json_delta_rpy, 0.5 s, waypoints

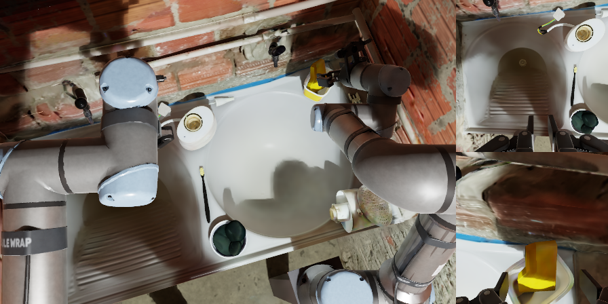R 631 -514 139, 62 12 -78, 20 -98 1, 84. L 412 84 457, 7 15 -99, -5 -99 -15, 20. Camera 118 -20 1201, 30 -9 -95, -28 -96 0

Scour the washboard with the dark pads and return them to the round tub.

{"right": {"position": {"x": -0.1, "y": 0.2, "z": 0.1}}, "left": {"position": {"x": -36.3, "y": 46.2, "z": 124.9}, "rotation": {"roll": 5.1, "pitch": -2.0, "yaw": 3.2}}}
